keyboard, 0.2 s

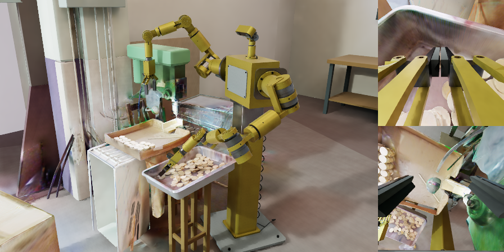R -258 562 2179, 1 100 2, 41 -2 91, 91. L -153 894 1673, -56 76 32, 43 -6 90, 2. Camera 1468, 0 34 94, 100 0 0

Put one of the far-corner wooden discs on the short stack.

L> f1 s1
